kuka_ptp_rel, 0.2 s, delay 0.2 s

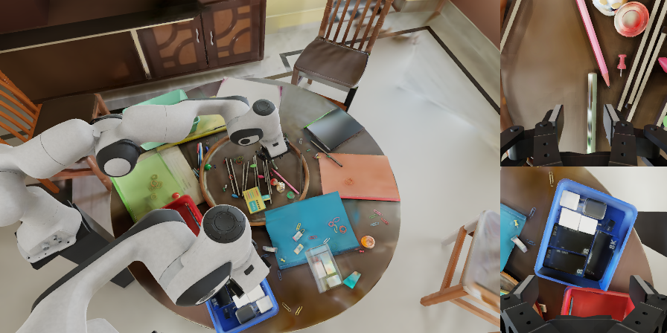R joints 1 -40 -1 -153 0 113 45, 332 -305 317, 0 0 -100, -100 -2 0, 85. L joints -17 72 -13 -42 15 124 38, 774 -30 61, 17 -7 -98, -92 35 -18, 38. Camera 242 -466 1122, 35 38 -86, 74 -67 0

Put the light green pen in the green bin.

L: PTP_REL {A1 -0.01, A2 0.01, A3 0.00, A4 -0.04, A5 0.00, A6 0.06, A7 -0.01}
L: GRIP(38.1)
